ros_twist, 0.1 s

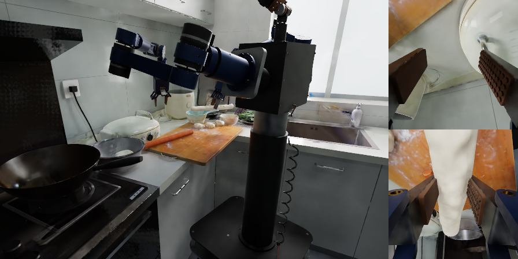R 351 -101 207, 13 42 -90, -96 28 -1, 30. L 605 99 214, 37 -19 -91, 32 94 -7, 57. Camera -453 883 490, 66 -68 -32, -71 -70 0

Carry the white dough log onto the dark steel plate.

right_twist: {linear: {x: 0.000, y: 0.000, z: 0.000}, angular: {x: 0.00, y: 0.00, z: 0.00}}
right_gripper: {position: 0.028}
left_twist: {linear: {x: 0.100, y: 0.069, z: -0.014}, angular: {x: -0.17, y: -0.15, z: 0.72}}
left_gripper: {position: 0.058}
